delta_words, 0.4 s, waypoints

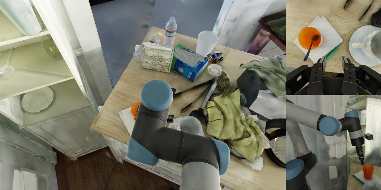R 48 644 291, 5 97 23, 96 2 -28, 34. Camera 822, 0 85 52, 100 0 0

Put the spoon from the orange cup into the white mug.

R left 85 down 21 away 9 tipaway 6 ccw 1 tipright 2 open 1
